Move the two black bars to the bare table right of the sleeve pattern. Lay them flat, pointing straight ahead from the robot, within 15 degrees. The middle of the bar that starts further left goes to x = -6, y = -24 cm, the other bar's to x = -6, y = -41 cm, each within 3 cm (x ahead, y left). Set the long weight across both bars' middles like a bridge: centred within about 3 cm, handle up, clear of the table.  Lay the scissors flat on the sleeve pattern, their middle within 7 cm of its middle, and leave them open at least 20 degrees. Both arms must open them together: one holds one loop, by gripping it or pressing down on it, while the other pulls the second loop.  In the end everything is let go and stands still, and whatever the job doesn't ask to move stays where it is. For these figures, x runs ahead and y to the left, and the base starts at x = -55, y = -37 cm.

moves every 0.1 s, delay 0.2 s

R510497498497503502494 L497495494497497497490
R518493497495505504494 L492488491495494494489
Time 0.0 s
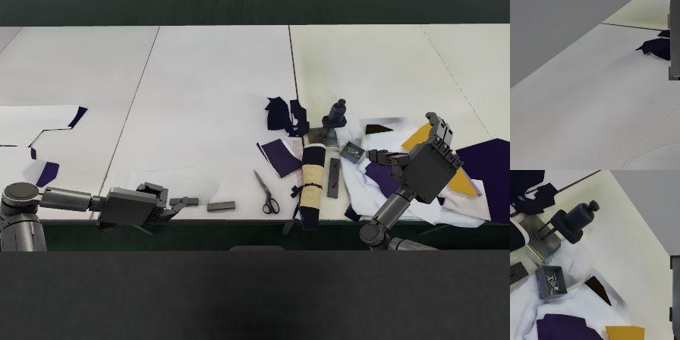C562 R613651347488573567401496486162e614620246 L402676322473535590596505527168e388624240 E500561

R532488496492508508486 L487482485492490491487
R542485494489512510488 L484477478488487487490
R548481493488513511484 L483474476487486486486
R551481493488513512486 L482473475486485486489
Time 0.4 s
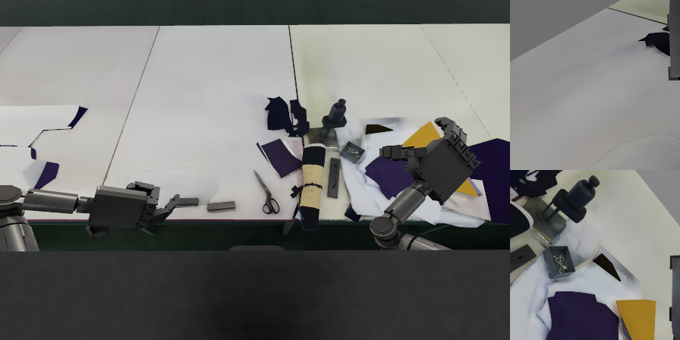C562 R624648346489580559401487499147e621620243 L398670315468549581593498538150e387624239 E500561

R552480493488514512483 L482472474486484485486
R551480493487515512487 L481472475487484485489
R551480494488515512483 L481472475487485485485
R552480495488514511486 L482472474487484485488e484497499
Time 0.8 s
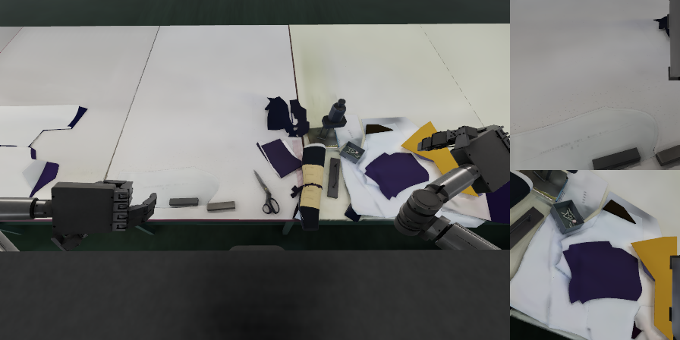C562 R647642342485590541407473524122e630617243 L391659302466573559580490560128e385624241 E500561

R552480495488514511483 L482472474487484485486e481497494
R553479496488515511486 L481474472486485486489
R554479496487515511483 L481473474486485486486
R554479495487515511486 L482472474487485485488
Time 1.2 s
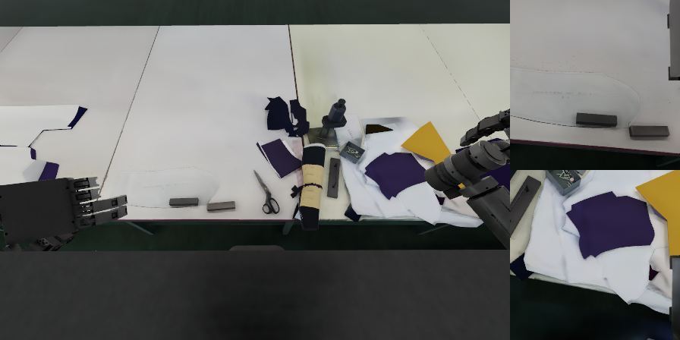C562 R670635339476594525420466550095e635612255 L384647289475591532560489579105e380623240 E500561

R550481495488515510484 L483475473487486486487e469491453
R547482496489514509488 L484478474487487488490e472487449
R535486497492510507492 L488484479490490491493
R524489498495507504494 L491490486494494494495
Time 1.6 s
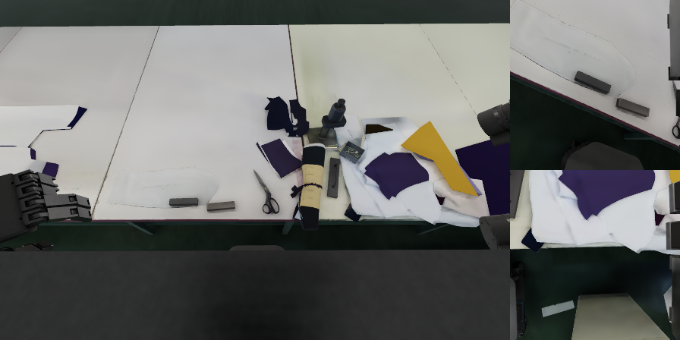C562 R692629336464593511440468573070e640598273 L377635278492599508538496592083e370620229 E500561

R512494499497504502500 L495494494498497497500
R503497499 L498498499e497497493
R500498500 Le498498496
hold
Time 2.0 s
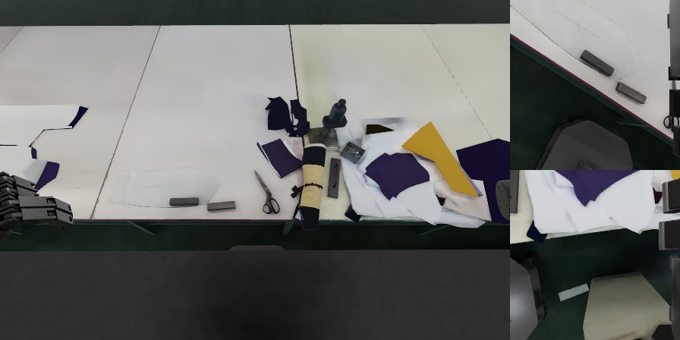C562 R701625335459591508449470580064e642586281 L374632273500600499530501595078e365617219 E500561

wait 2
B505500493
B510500488
B514500483
B518501480
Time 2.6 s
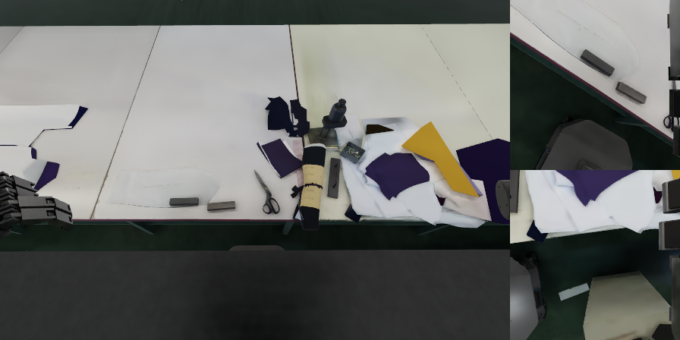C562 R701625335459591508449470580064e642586281 L374632273500600499530501595078e364616219 E500561

B519501478
B520501478
B520501477
B520501477
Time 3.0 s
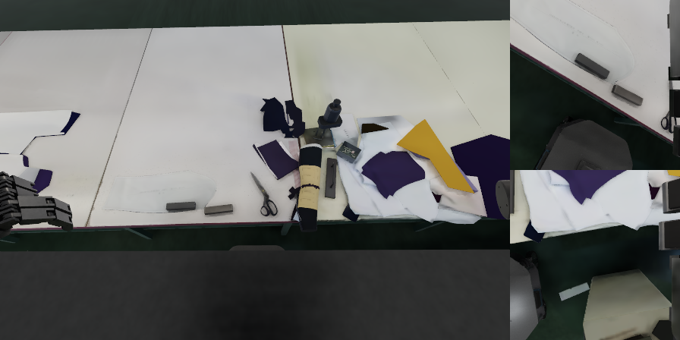C561 R700625337459591508449470581064e640586284 L373631276500600499531501595078e363616221 E500561

B520501477
B520501478
B520501478
B520501478
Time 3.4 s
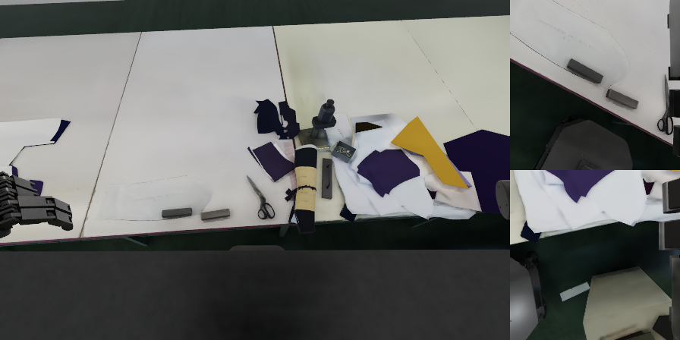C561 R701625335459591508450470581064e640585283 L373631279500600499532501595078e362616224 E500561

B520500478
B520500477
B520500477
B520500477
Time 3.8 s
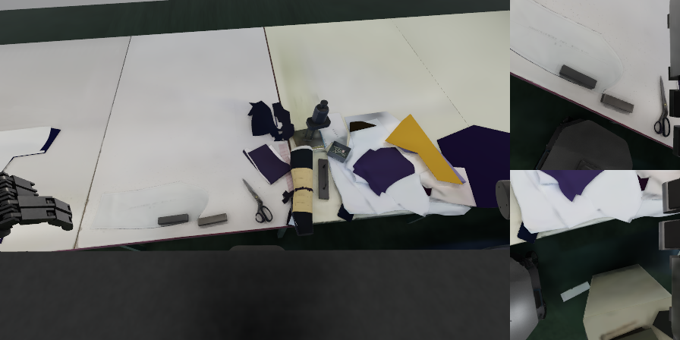C561 R702624338459591508449470581064e642585285 L375630278500600499531501595078e364615223 E500561

B520499477
B520499478
B520499478
B520499478
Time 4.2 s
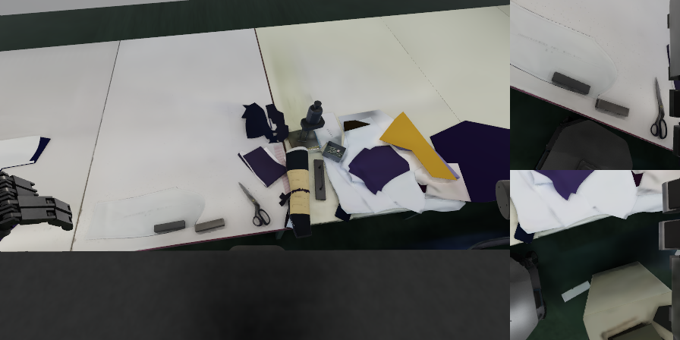C562 R701625336459591508449470581064e641586283 L373631277500600499531501595078e363616223 E500561

B520499478
B520499478
B520499477
B520499477
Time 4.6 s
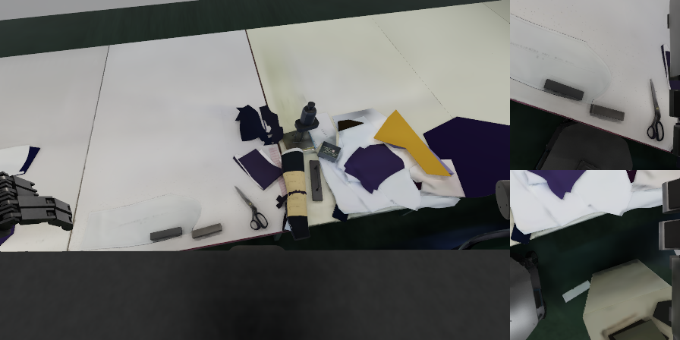C562 R703623336459591508450470581064e643584284 L375629279500600499532501595078e365614224 E500561

B520499477
B520499478
B520499478
B520499478
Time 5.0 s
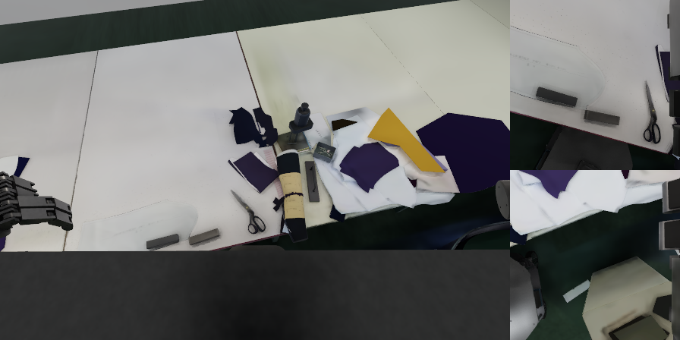C562 R703621331459591508450470581064e642582278 L375628273500600499532501595078e364612218 E500561

B520499478
B520499477
B520499477
B520500477
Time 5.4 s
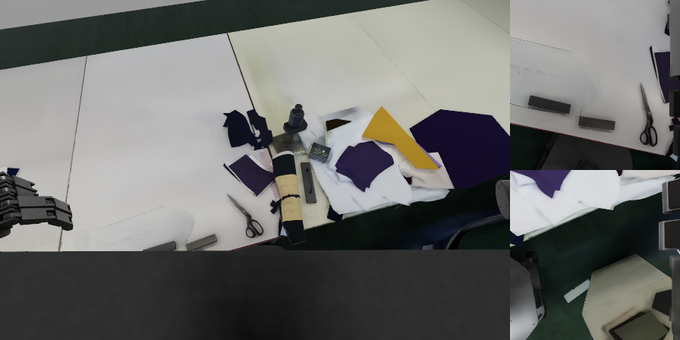C561 R701624336459591508449470581064e641584283 L374630277500600499531501595078e363615222 E500561

B515500483
B511500489
B506499494
hold
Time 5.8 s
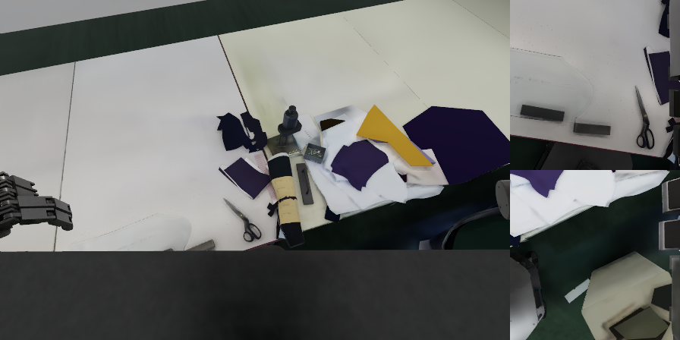C562 R703624338459591508448470580064e643585284 L376630274500600499530501595078e367615219 E500561

hold
hold
hold
R500508500e501509498 L500507500e500507500
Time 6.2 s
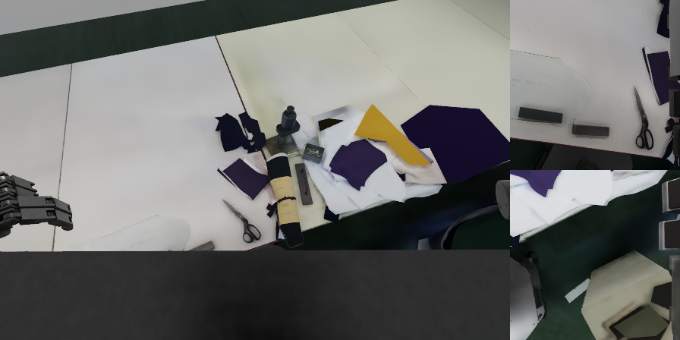C562 R701624336459591508449470581064e641586283 L373631277500600499531501595078e363616222 E500561

R500515500e501516498 L500514500e500514500
R500517500e500519499 L500518500e500517500
R500517500e500519499 L500518500e501517500
R500518500e500519498 L500518500e501517500
R500518499e500519498 L500517500e500517500
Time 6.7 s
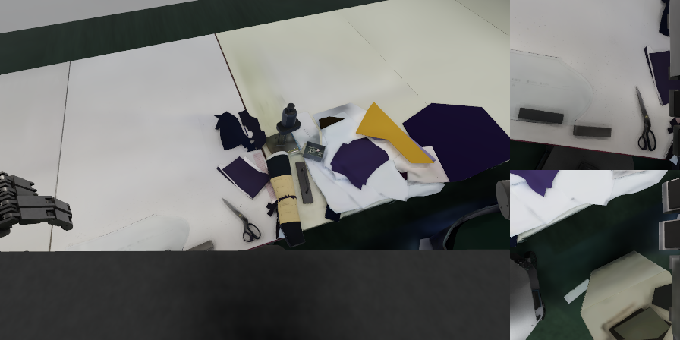C561 R700628337460591508448470580064e640589283 L373634275500600499530500595078e363619220 E500561

R500517500e500519499 L500517500e500517500
R501517500e500518499 L500518500e500517500
R501517500e500519499 L500517500e501517500
R500517500e500519499 L500517500e500517500
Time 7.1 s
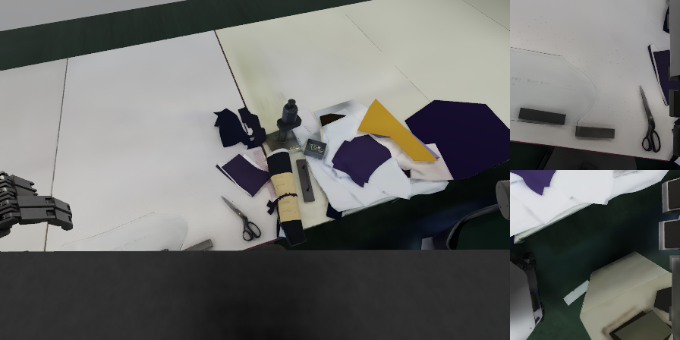C562 R700624336460591508449470581064e641585283 L373630276500600499531500595078e363615221 E500561

R500518500e501519498 L500518500e501517500
R500518500e500518498 L500517500e501517500
R500517500e500519499 L500517500e501516500
R500517500e500519499 L500518500e501517500
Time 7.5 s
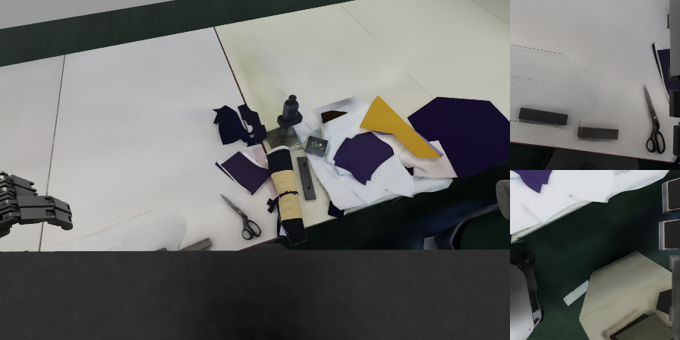C562 R700626334459591508449470581064e641587281 L373633273500600499530500595078e363618218 E500561

R500517500e500519498 L500518500e501517500
R500517500e500519498 L500517500e500517500
R500518500e500519498 L500517500e500517500
R500518500e500519498 L500518500e501517500
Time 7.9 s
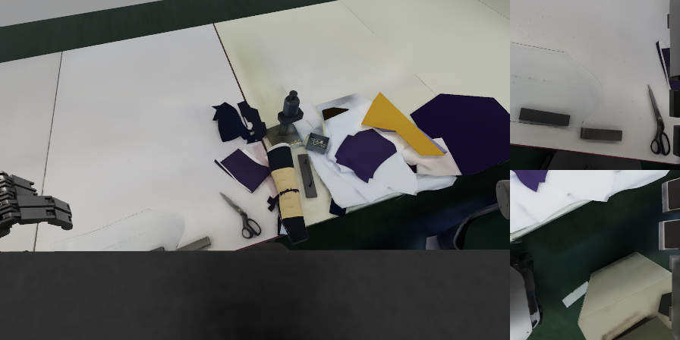C562 R701624336460591508449470581064e642585283 L374631275500600500530500595078e364616220 E500561

R500517500e500519498 L500517500e501517500
R500517500e500519499 L500517500e500517500
R500517500e500519498 L500517500e500517500
R500517500e500519498 L500517500e501517500
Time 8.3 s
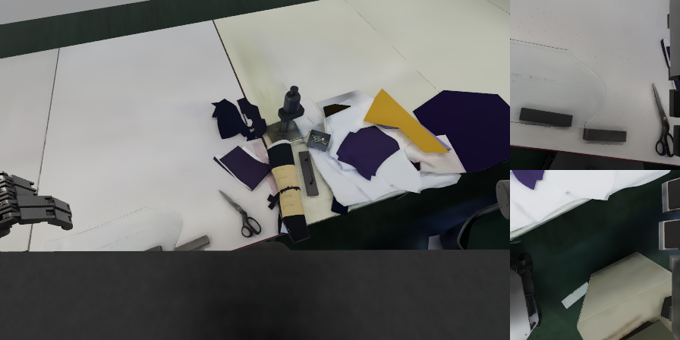C561 R700625335460591508449470581064e640586282 L372631276500600500531500595078e362616221 E500561

R500518500e500519498 L500518500e501516500
R500518500e500519498 L500518500e501516500
R500517499e500519499 L500517500e500517500
R500517500e500519499 L500517500e500517500
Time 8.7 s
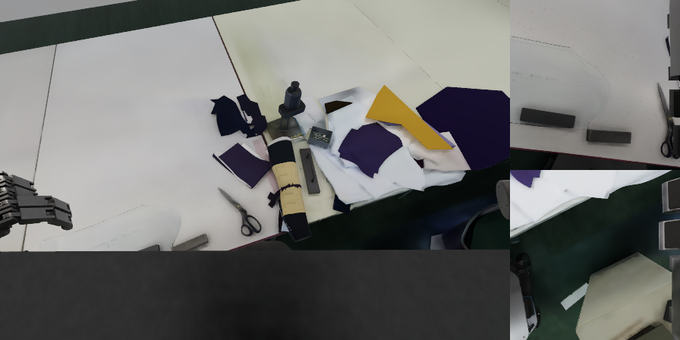C562 R701625333460591508450470581064e640586280 L373632277500600500532500595078e362617222 E500561

R500518500e500518499 L500518500e501517500
R500518500e500519499 L500517500e500517500
R500517500e500519499 L500517500e500517500
R500517500e500518499 L500518500e501517500
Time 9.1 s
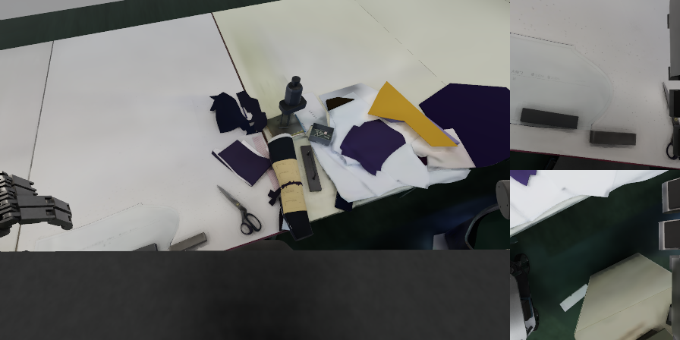C561 R700624336460591508449470581064e639586284 L372631278500600500531500595078e361616223 E500561

R500517500e500518498 L500517500e501517500
R500517500e500519499 L500517500e500517500
R500518500e500519499 L500518500e500517500
R500518500e501519498 L500518500e500517500
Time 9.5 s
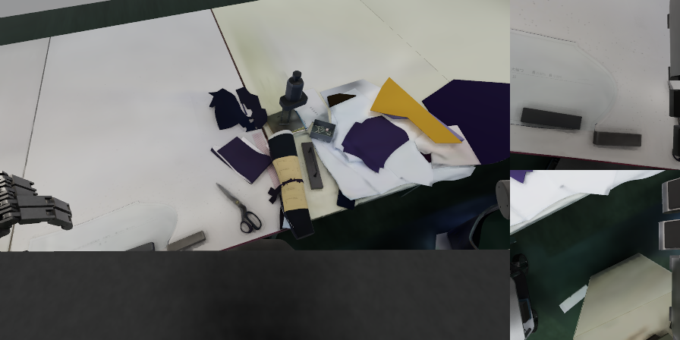C562 R700629335460591508449470581064e640590282 L373635274500600500531500595078e363620219 E500561

R500517500e500518499 L500517500e500517500
R500517500e500519499 L500517500e501517500
R500518500e500519499 L500517500e501517500
R500517500e500519498 L500518500e501517500
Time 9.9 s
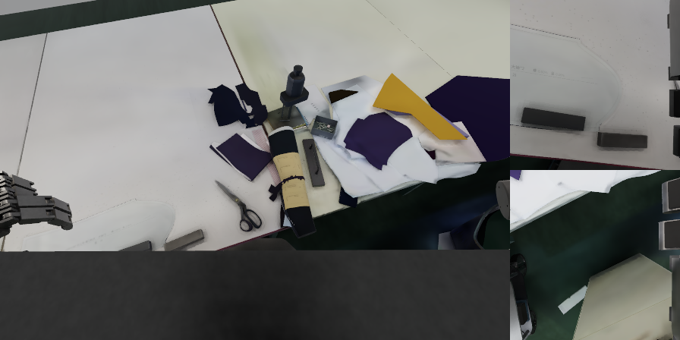C562 R700628332460591508449471581064e640589279 L373635274500600500531500595078e362620219 E500561

R500517500e500518498 L500518500e501517500
R500518500e500519499 L500517500e500517500
R500518500e500519499 L500517500e500517500
R500517500e500518499 L500518500e501517500
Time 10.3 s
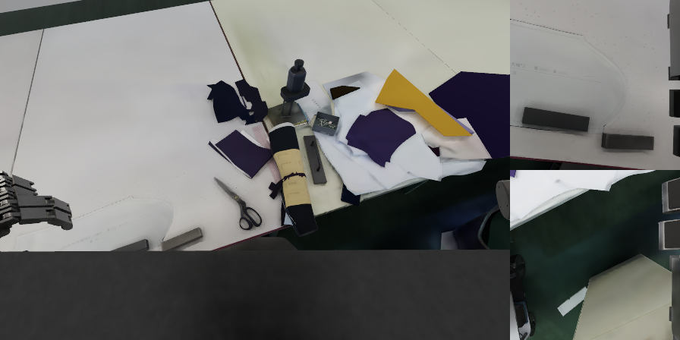C562 R699626332460591508450470581064e639587279 L371633275500600500532500595078e361617220 E500561

R500517500e500518498 L500517500e501516500
R500517500e500519498 L500517500e500517500
R500517500e500519499 L500517500e500517500
R500518500e500519498 L500518500e500517500
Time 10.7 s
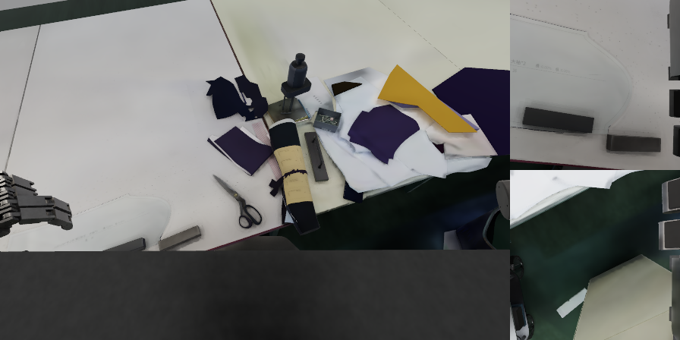C561 R699628337460591508449470581064e639589284 L371634277500600500531500595078e361619222 E500561

R500518500e500519498 L500518500e501517500
R500517500e500519499 L500517500e500517500
R500517500e500519499 L500517500e500517500
R500518500e500519498 L500518500e501517500
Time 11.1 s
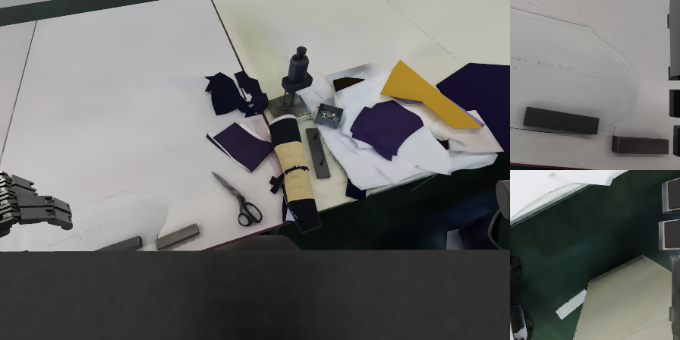C562 R699625335460591508449470581064e639585283 L372631277500600500531500595078e361616222 E500561

R500517500e500518498 L500517500e501516500
R500517500e500519498 L500517500e500516500
R500517500e500519498 L500517500e500517500
R500518500e500519498 L500518500e501517500
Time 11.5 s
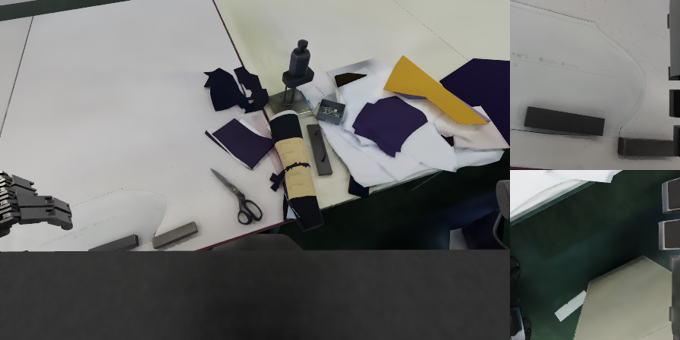C561 R702619338460591508449470581064e642580285 L374626279500600500531500595078e364611224 E500561

R500512500e500513498 L500512500e501511500
R500505500e500507498 L500505500e500505500
R500502500e501505499 L500502500e500503500
R500503499e501505499 L500503500e500504500
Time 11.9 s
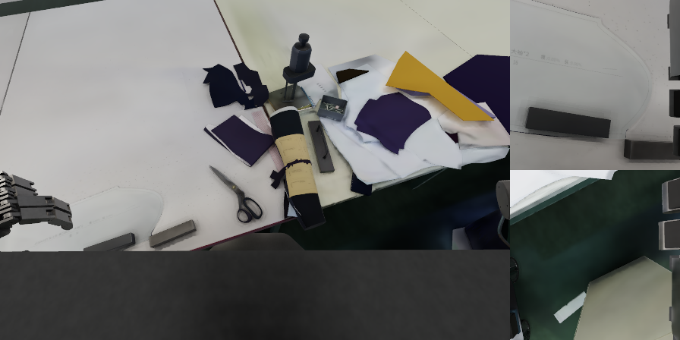C562 R699625335460591508449470581064e639586282 L371631276500600500531500595078e361616221 E500561

R500503500e501506499 L500503500e499504499
R500503500e501506499 L500502500e499505499
R500503500e500505499 L500504500e500504500
R500503500e501504499 L500503500e500503500
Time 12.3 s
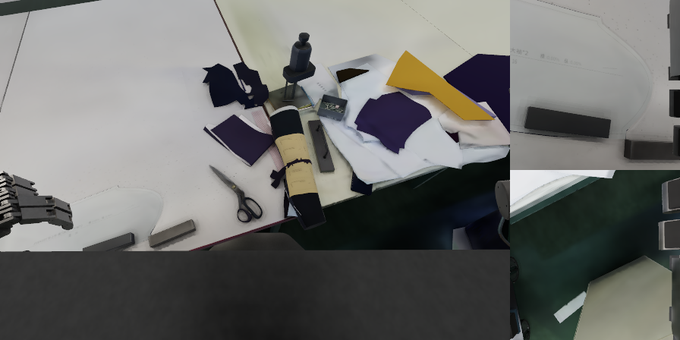C562 R699625335459591508449470581064e638586282 L371631276500600500531500595078e361616221 E500561

R500503500e501504499 L500502500e500503500
R500503500e501505499 L500502500e500504500
R500502500e501505499 L500503500e499505499
R500502500e501506499 L500503500e499506499
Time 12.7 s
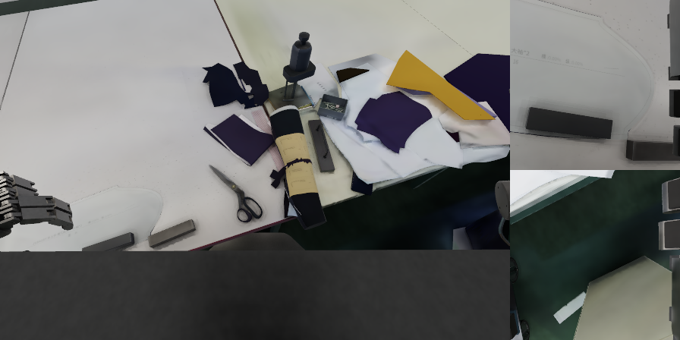C562 R699625335460591508449470581064e639586282 L371631276500600500531500595078e361616221 E500561

R500503500e500506499 L500504500e500504500
R500503500e500504499 L500503500e500503500
R500503500e501505499 L500503500e500503499
Re501504499 Le499503499
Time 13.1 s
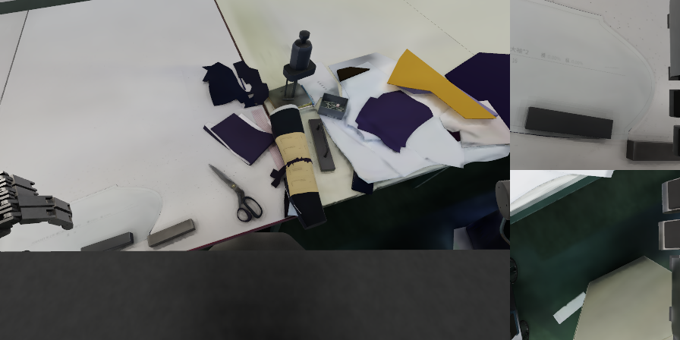C561 R698625337460591508449470581064e638586284 L371631276500600500531500595078e361616221 E500561

Re501504499 Le499503499
Re501503499 Le499503500
Re501503499 Le499503500
Re501503499 Le499503499
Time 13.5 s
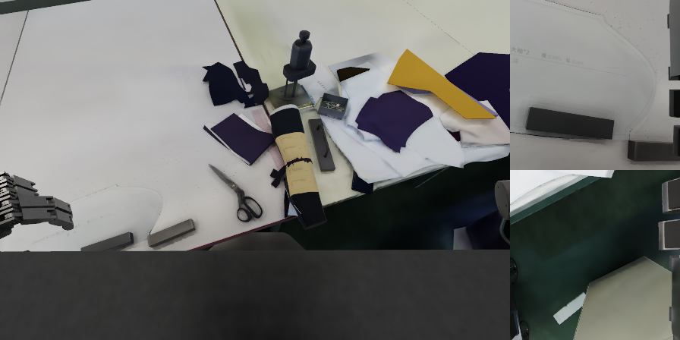C561 R698625337460591508449470581064e638586284 L371632276500600500531500595078e361616221 E500561

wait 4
L511502503
L522504506499500501500
L536507510e519506484
L546510514500499501500e525506481
L553511513499499502500
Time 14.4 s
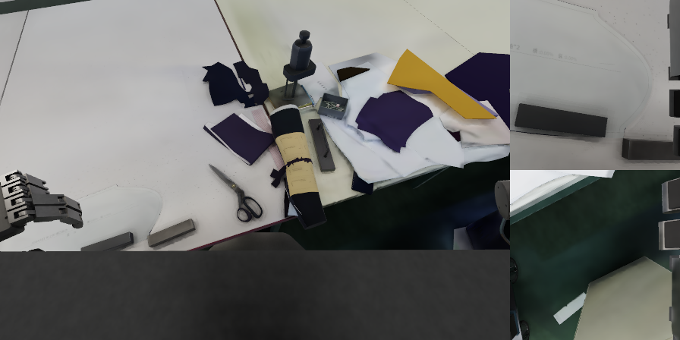C561 R698625337459591508449470581064e638586284 L378633279499600499530501595078e366618220 E500561

L556511516
L556511517499500501494
L556510516499499502494e533505495
L557510516e535503495
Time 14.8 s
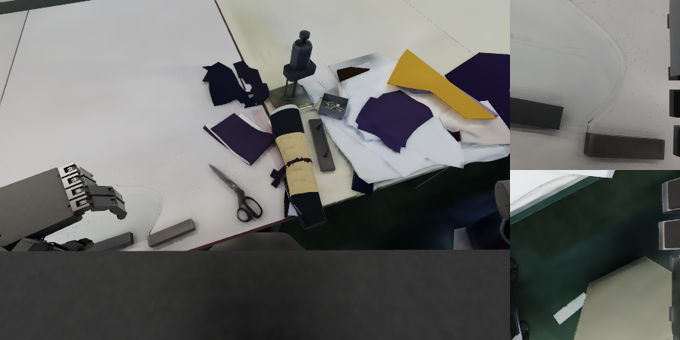C561 R698625337459591508449470581064e638586284 L400638285497600498529503596076e380622216 E500561

L556510515499500501500
L556509516499500502500
L557509517500499502500
L557509516499499501495
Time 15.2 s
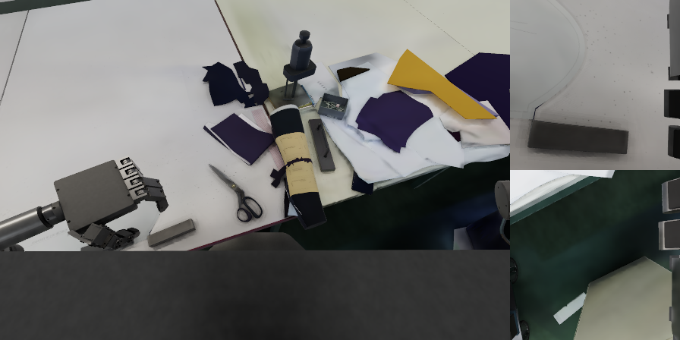C561 R698625337460591508449470581064e638586284 L425643293493600496528506596072e396623215 E500561

L557509516499499500495
L557509517500499500500
L558508516499500501500
L558508516
